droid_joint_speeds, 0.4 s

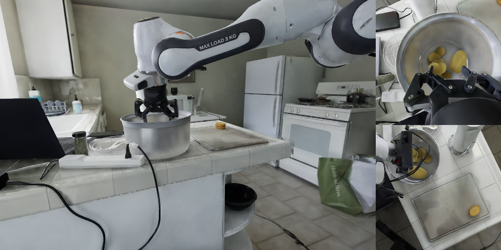R joints 20 49 9 -53 -30 108 -97, 772 265 97, 28 -27 -92, -76 -64 -5, 87. Camera 219 692 243, 67 -71 -21, -73 -68 -3

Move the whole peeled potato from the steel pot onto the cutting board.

[0.11, 0.02, -0.07, 0.00, -0.24, -0.18, -0.45, 0.00]
